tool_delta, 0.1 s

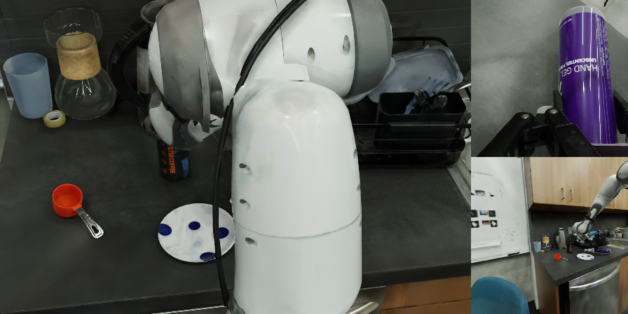R 106 796 767, 53 75 -39, -57 -3 -82, 46. Camera 831, 0 65 76, 100 0 0

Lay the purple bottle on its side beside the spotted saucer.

R495491502503502502461
